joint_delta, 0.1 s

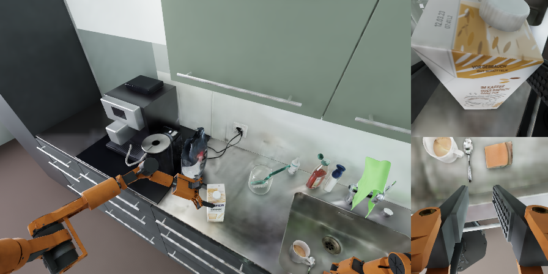R joints 84 -73 -76 -112 14 100 29, 241 -458 282, 15 -10 -98, -60 -80 -1, 27. L joints -120 -88 140 -61 -76 50 71, 519 -26 334, 2 -82 -58, -100 -3 1, 73. Torso joints 240. Base. Camera 55 0 1098, 75 1 -66, 1 -100 0

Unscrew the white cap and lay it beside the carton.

R500500500500500500500501 L501497497510498499509499 B500500500
